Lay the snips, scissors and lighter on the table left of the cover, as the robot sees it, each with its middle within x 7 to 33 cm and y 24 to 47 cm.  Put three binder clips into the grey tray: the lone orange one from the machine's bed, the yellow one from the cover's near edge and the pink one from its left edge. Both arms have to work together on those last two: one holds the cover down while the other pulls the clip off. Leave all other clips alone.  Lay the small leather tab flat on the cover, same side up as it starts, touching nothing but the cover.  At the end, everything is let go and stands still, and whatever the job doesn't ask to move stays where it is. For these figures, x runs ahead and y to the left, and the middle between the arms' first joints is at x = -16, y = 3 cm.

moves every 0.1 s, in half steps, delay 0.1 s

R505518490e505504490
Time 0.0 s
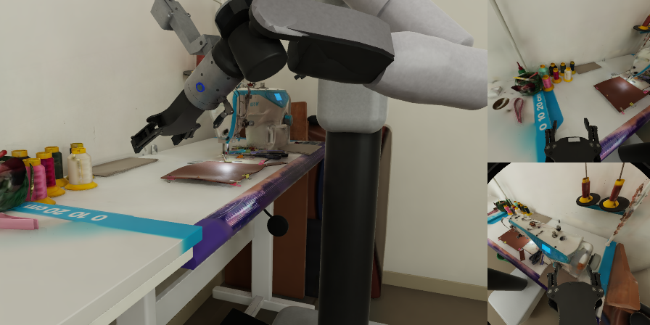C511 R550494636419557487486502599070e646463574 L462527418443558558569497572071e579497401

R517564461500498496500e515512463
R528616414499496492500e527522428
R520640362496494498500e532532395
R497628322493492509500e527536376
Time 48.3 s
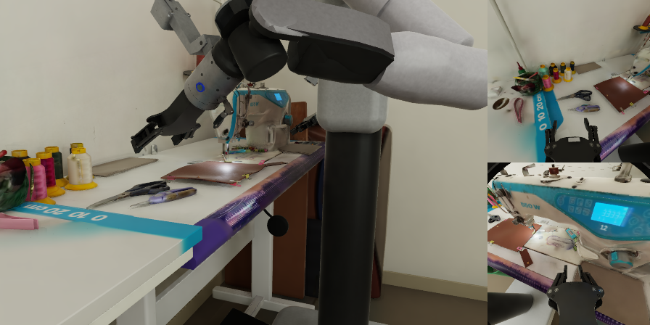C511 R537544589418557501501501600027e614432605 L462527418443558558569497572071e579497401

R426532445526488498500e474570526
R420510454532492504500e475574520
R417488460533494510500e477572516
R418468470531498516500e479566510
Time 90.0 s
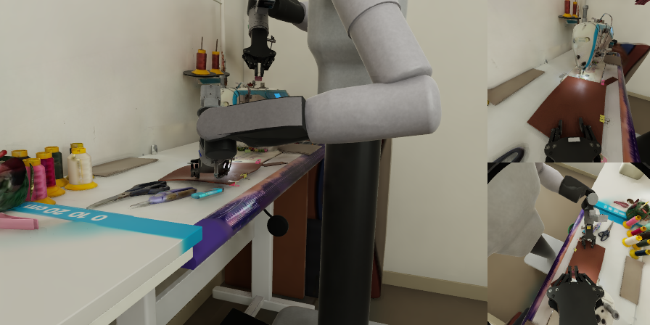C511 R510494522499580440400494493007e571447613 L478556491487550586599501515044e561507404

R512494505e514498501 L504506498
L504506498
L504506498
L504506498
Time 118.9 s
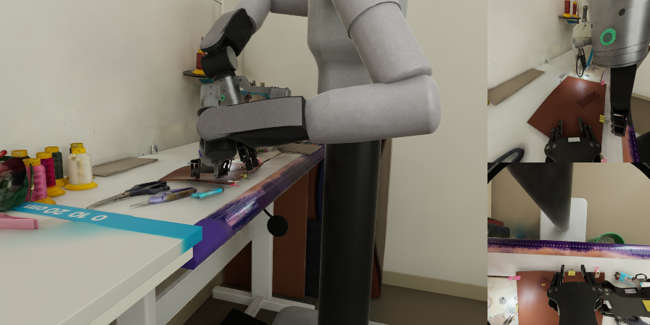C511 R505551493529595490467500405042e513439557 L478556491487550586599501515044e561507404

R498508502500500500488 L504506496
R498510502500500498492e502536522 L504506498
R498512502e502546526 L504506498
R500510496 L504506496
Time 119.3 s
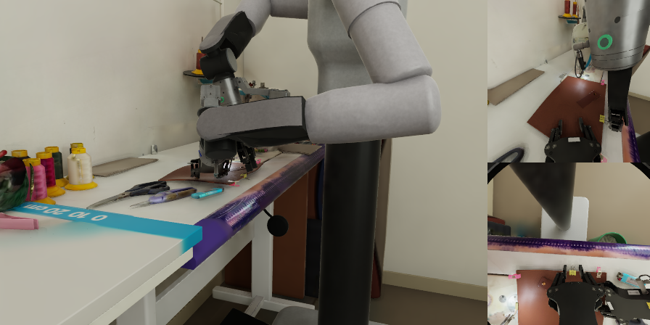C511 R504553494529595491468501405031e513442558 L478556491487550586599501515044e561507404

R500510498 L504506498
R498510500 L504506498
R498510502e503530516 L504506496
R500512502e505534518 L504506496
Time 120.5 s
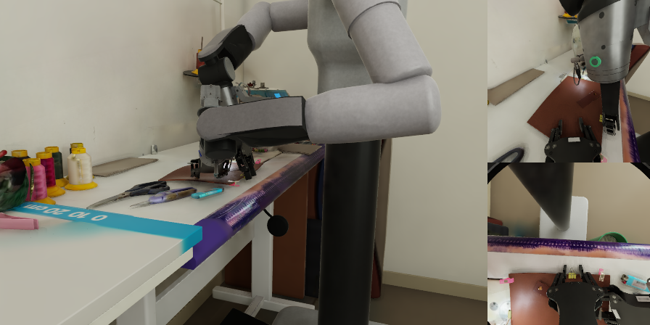C511 R504557494530595490468500405031e514453562 L478556491487550586599501515044e561507404

L504506496
L504506498
L504506498
L504506498
L504506496
R500500500500500500470 L504506496
R500500500500500500470 L504506498
R500500500500500500482 L504506498
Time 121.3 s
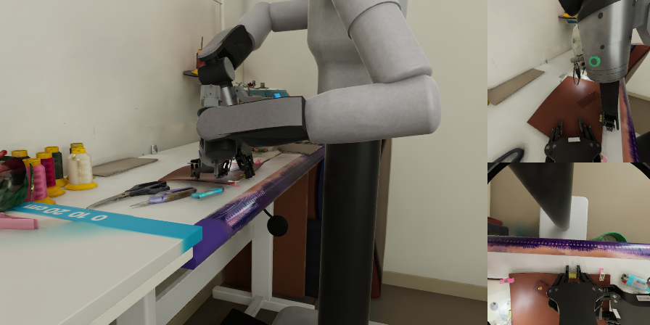C511 R504557494530595490468500405007e514453562 L478556491487550586599501515044e561507404

R500500500500500500494 L504506496
R500500500500500500494 L504506496
R500500500500500500494 L504506498
R510498495 L504506498
R520498493 L504506498
R527496490 L504506496
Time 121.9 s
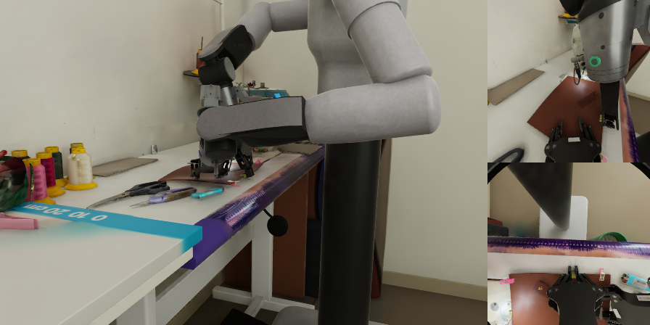C511 R504557494529595490466500406007e514453562 L478556491487550586599501515044e561507404

R533494488 L504506496
R533492488 L502508496
R522490492e505506510 L500508496
R508480497e505500514 L500506496
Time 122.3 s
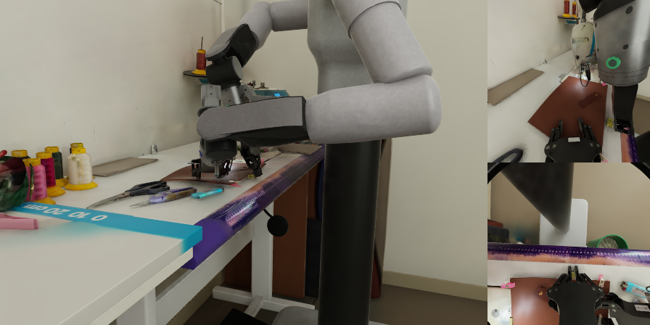C511 R509556492529595490467501406007e514453563 L478556491487549586599501514043e561507404

R506474498 L500506496
R502472498 L500506496
R498480500 L500506496
R498466500 L500460496
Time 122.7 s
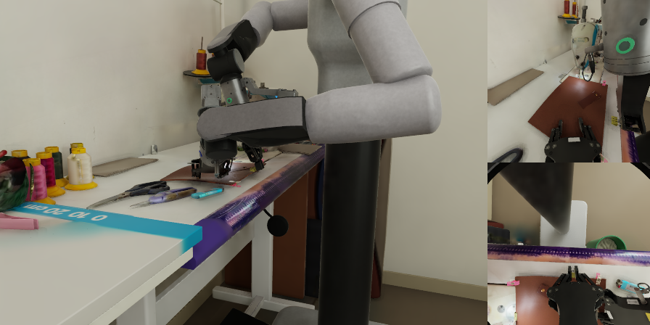C511 R510552492530595490467500406007e515451565 L478556491487549586599501514043e561507403

R500448500 L500414496
R496462500 L498426500e500484476
R496486502 L498470502e497490484
L502496500
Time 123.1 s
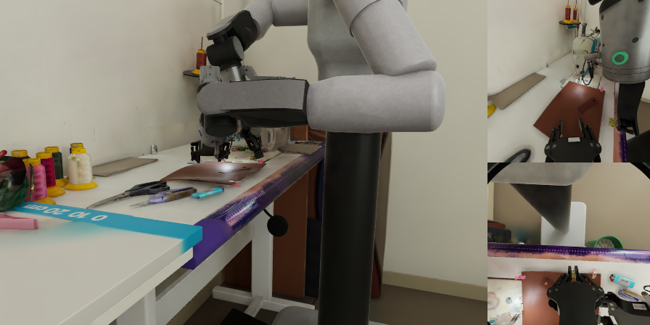C511 R509545492530595490467500406007e515448566 L478546490487551585599500515043e562505401

L502494504
L500494504
L500492502
L498494502
hold
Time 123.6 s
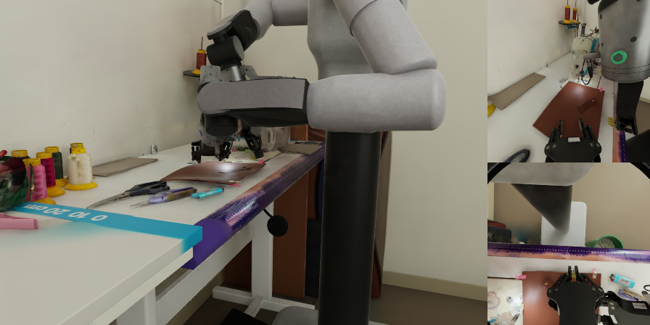C511 R509545492529595490467500405007e515448567 L479546490487551585599500515043e561505400

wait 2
R504500500496506500494e505500512
R514500501490526497494e515502539
R523500506485550493494e533506572
R525498518483566491494e551508597
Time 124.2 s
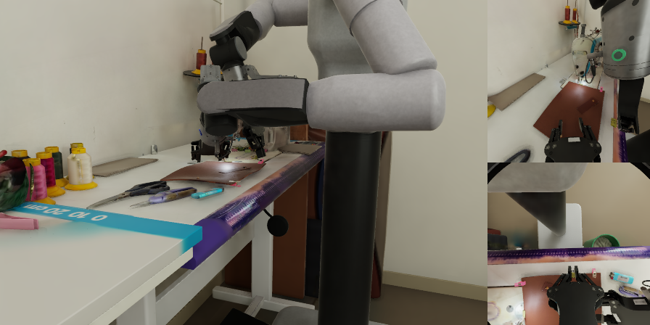C511 R511545491529594481455496411007e518448572 L478545490487550585599500515043e561505400

R528494528481576491494e570510611
R525492542486582495494e589510614
R524492552492578495494e596510601
R526494556496568496494e594510583
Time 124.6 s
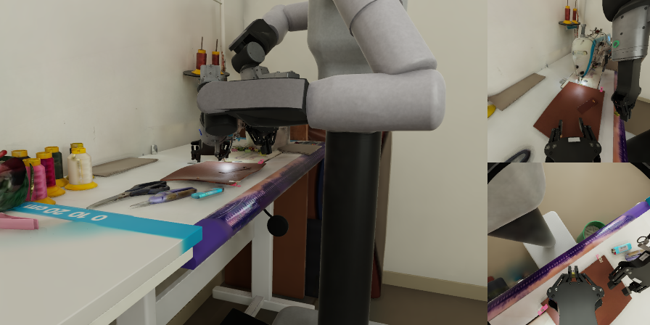C511 R514543497514590458415490449007e531449592 L478545491487550585599500515043e561505400

R522496551500552498494e579508560
R520498533502530496494e551506534
R511500513500512498494e521504513
hold
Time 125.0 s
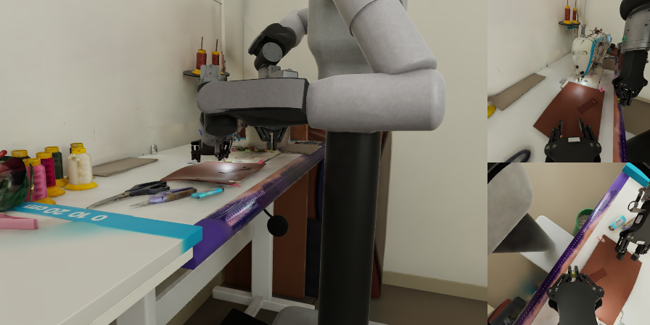C511 R518542505502590456403491478007e545450603 L478545491487550585599500515043e561505400

hold
hold
hold
R502502500498502498494e502502502
R502502500492506495494e515508509
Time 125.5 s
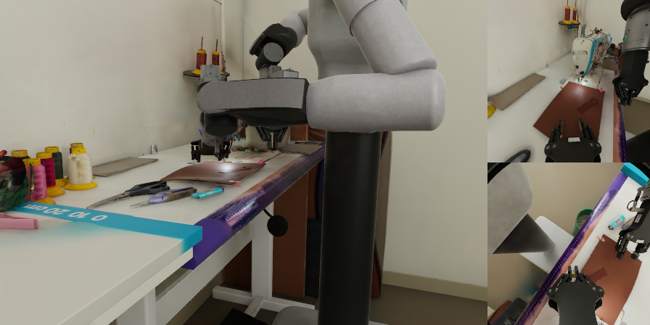C511 R518542505502589455403491479007e546451604 L478545491487550585599500515043e561505400

R502504502485514491494e531516518
R501508508477522488494e552522526
R501508514469528486494e570526531
R498510526465536485494e589528532
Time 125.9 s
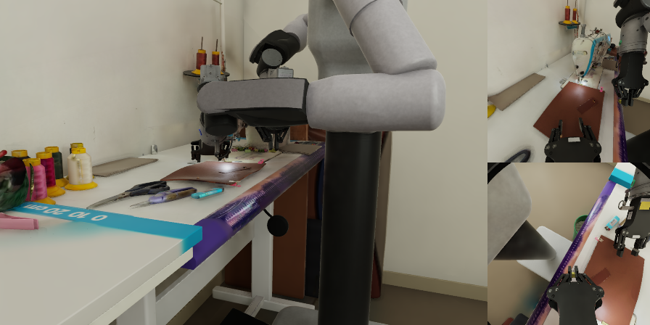C511 R519542505502582443401495490007e553453607 L478545491487550585599500515043e561505400

R495510540463544485494e603526531
R492510559461552487494e616518526
R492514583461560489494e626510519
R496516609465566491494e633498508
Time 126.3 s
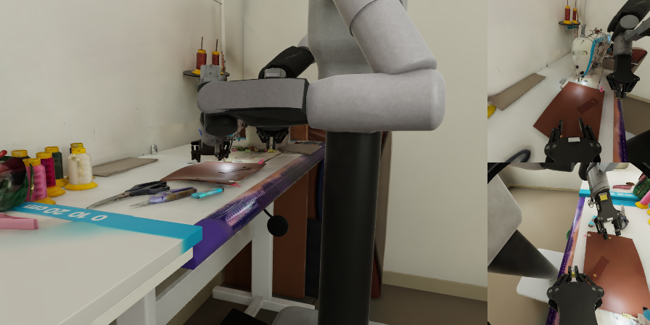C511 R517542513486562423402505521007e574457612 L478545491487550585599500515043e561505400

R506518634471570494494e632486498
R518518657478572498494e632472488
R537518680484574499494e625460477
R556512694492574503494e614448470
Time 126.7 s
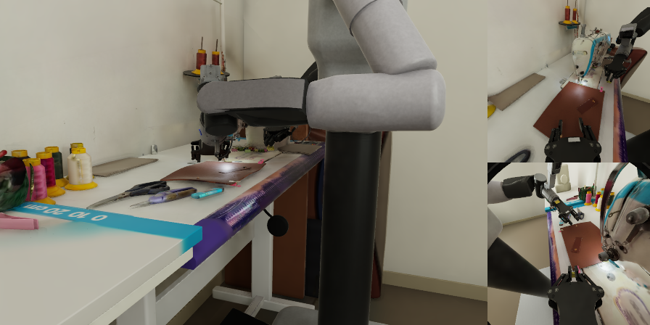C511 R517543540449546427423515563007e599454612 L478545491487550585599500515043e561505400

R579506699502570502494e600436463
R595494696508564503494e587432458
R604478683514558505494e573432455
R608468665518552505494e557432456
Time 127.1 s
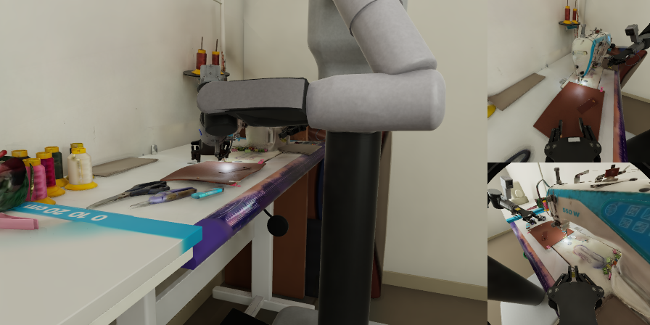C511 R531541579419542459460511591007e618442604 L478545491487550585599500515043e561505400

R604462637518542503494e543438459
R592464610516532501494e529448464
R570468581514524501494e520462472
R543480545510514499494e511476483
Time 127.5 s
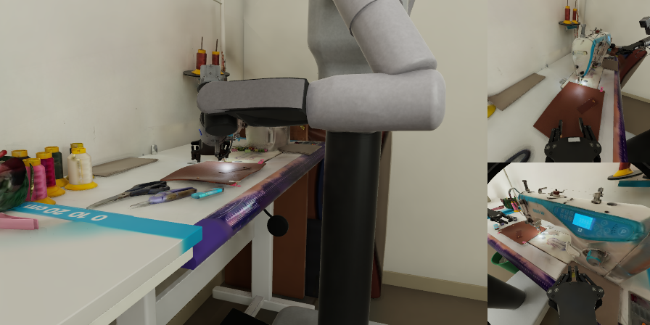C511 R551532606410542490488498599007e627431597 L478545491487550585599500515043e561505400

R519492519504506500494e504490494
R506498504
hold
hold
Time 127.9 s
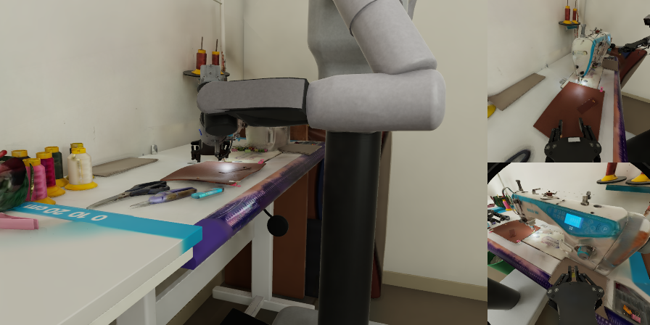C511 R553531608410542494491496600007e628428595 L478545491487550585599500515043e561505400

hold
R501508516502502496494e496498502
R508526552501512484494e487492509
R515544595502522470494e473486516
R523556621501528460494e462484523
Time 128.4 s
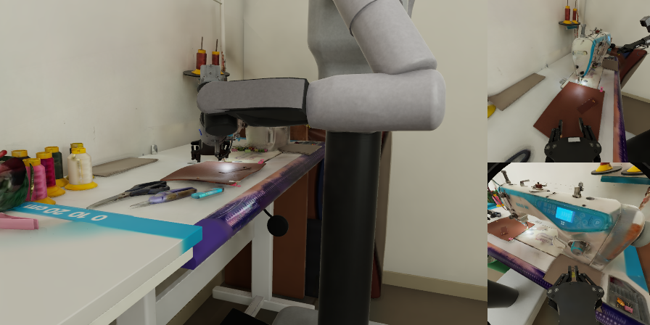C511 R554535616413549500498496600007e626428596 L478545491487550585599500515043e561505400

R529560628499534456494e454486527
R531558620493536458494e450490528
R529554598489536463494e450496528
R525546572488532469494e456502523
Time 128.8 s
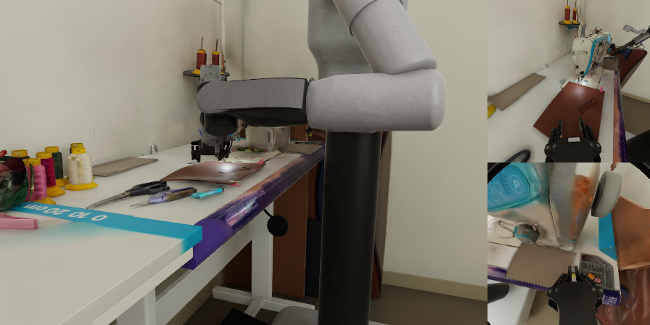C511 R560547642434573518523497597007e618425601 L478545491487550585599500515043e561505400

R517538545488526477494e465504519
R510524523491516487494e479504512
R502510506496504494494e490502505
hold
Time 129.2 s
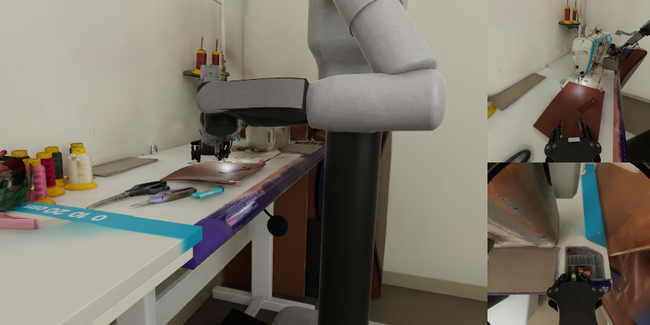C511 R564553650448583522538500592007e612426604 L478545491487550585599500515043e561505400

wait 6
R500504500
R500508500
R500510500
R500512500
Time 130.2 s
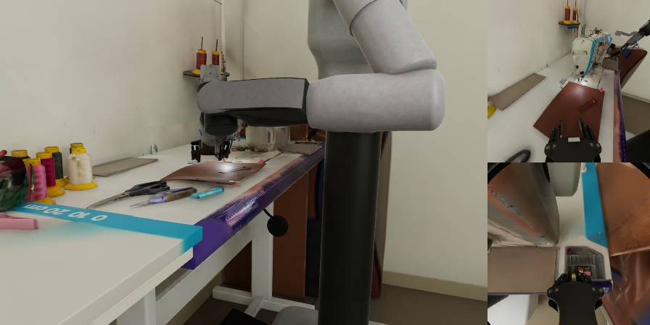C511 R564554650449583521538500593007e611426605 L478545491487550585599500515043e561505400

R502512502
R502512500
R502512500500502500494
R502510498
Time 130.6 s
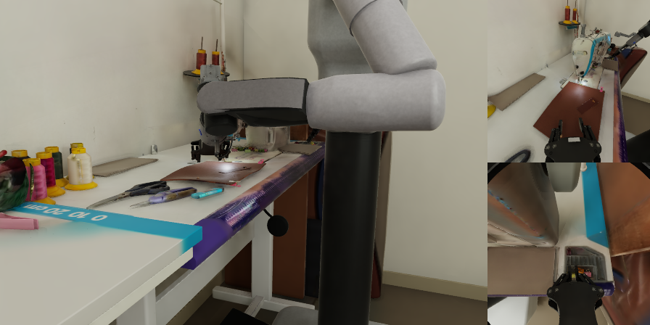C511 R563557650448583522538500592007e611428606 L478545491487550585599500515043e561505400

R504508500
R504508500
R504510500
R502510500
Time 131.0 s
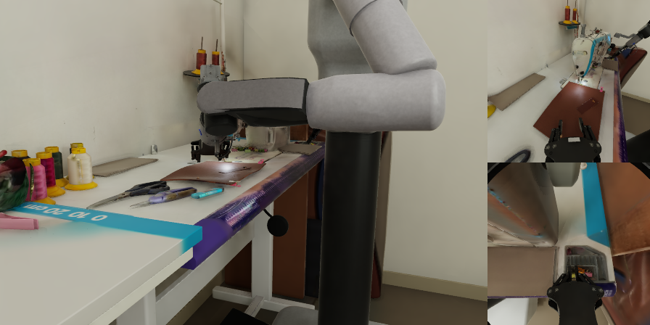C511 R563558650448583522538500592007e611430606 L478545491487550585599500515043e561505400

R502508500
R502504500
hold
hold
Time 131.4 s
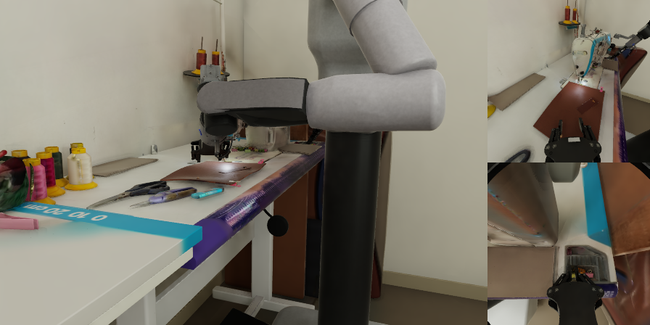C511 R563559650449583522539500592007e611430606 L478545491487550585599500515043e561505400

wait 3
R502494500500500500514
R502488500500500500509
R500478500500500500506
R498472498
R500448498
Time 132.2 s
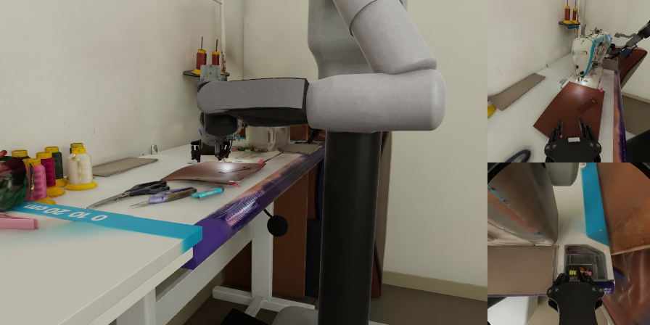C511 R564557650449583522539500592016e611428605 L478545491487550585599500515043e561505400

R500428498
R498450502
R494480502
R494496498
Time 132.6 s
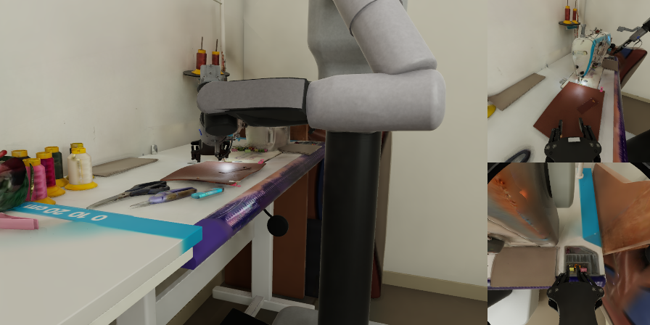C511 R565547650449583522539499592016e612420602 L478545491487550585599500515043e561505400

R494496500
R494496500
R494496500
R496498500
hold
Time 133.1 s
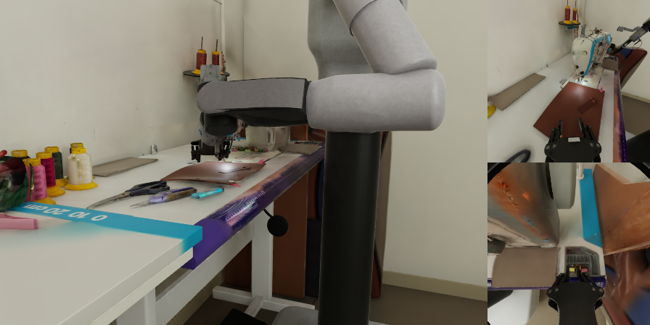C511 R565547650449583522539499592016e612420602 L478545491487550585599500515043e561505400

hold
hold
hold
hold
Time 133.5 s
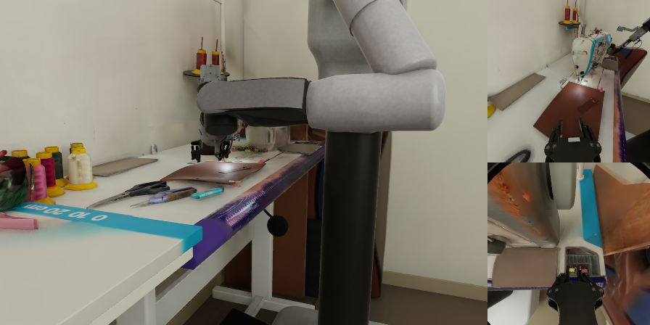C511 R565547650449583522539500592016e612420602 L478545491487550585599500515043e561505400

hold
hold
hold
hold
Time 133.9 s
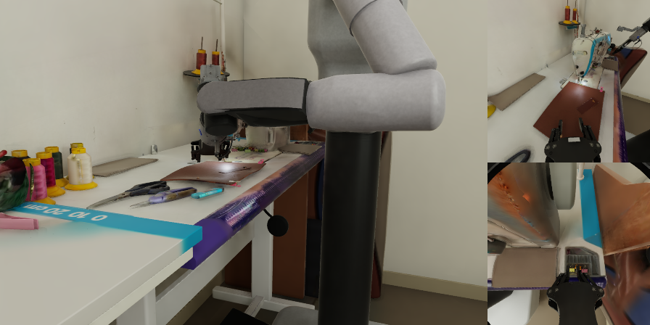C511 R565547650449583522539500592016e612420602 L478545491487550585599500515043e561505400

hold
hold
hold
hold
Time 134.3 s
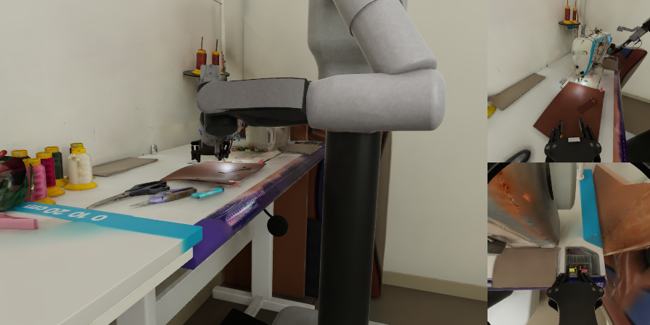C511 R565547650449583522539500592016e612420602 L478545491487550585599500515043e561505400

done
